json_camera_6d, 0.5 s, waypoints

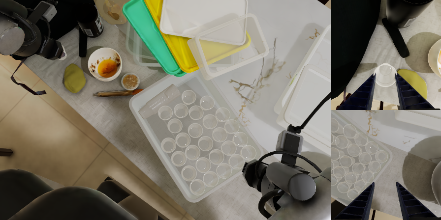R 230 151 653, 8 -2 100, 94 32 -7, 46. L -329 -179 829, 13 -7 99, 91 41 -9, 39. Camera 821, 0 -23 -97
{"right": {"position": [0.230, 0.151, 0.653], "rotation": [0.319, -0.947, -0.048, 0.944, 0.322, -0.072], "gripper": 0.046}, "left": {"position": [-0.329, -0.179, 0.829], "rotation": [0.396, -0.911, -0.116, 0.909, 0.407, -0.093], "gripper": 0.039}}

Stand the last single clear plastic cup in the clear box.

{"right": {"position": [0.230, 0.151, 0.653], "rotation": [0.318, -0.947, -0.048, 0.944, 0.321, -0.072], "gripper": 0.047}, "left": {"position": [-0.329, -0.194, 0.771], "rotation": [0.397, -0.910, -0.119, 0.908, 0.408, -0.092], "gripper": 0.038}}
